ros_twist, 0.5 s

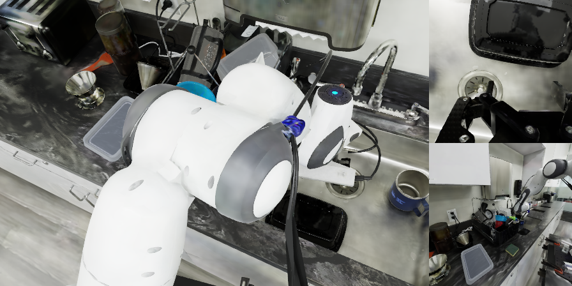R 533 -251 110, -6 -1 -100, 1 100 -1, 83. Camera 50 -221 1046, 48 26 -83, 27 -95 -14

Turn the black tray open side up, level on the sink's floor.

twist: {linear: {x: 0.014, y: -0.004, z: -0.007}, angular: {x: 0.01, y: -0.02, z: 0.13}}
gripper: {position: 0.083}
